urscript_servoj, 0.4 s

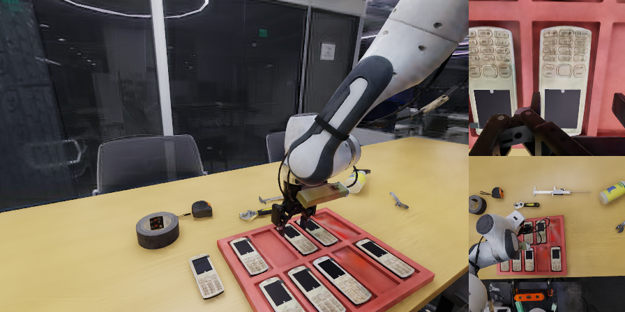R joints -3 18 8 -135 -9 154 13, 512 58 49, 0 0 -100, 0 100 0, 73. Camera 67 458 473, 86 -40 -31, -42 -91 0
servoj([-0.0550, 0.3225, 0.1464, -2.3514, -0.1647, 2.6948, 0.2231])
rq_move(33)

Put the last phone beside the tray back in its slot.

servoj([0.1577, 0.3565, 0.2022, -2.2427, -0.1862, 2.6008, 0.4981])
rq_move(16)
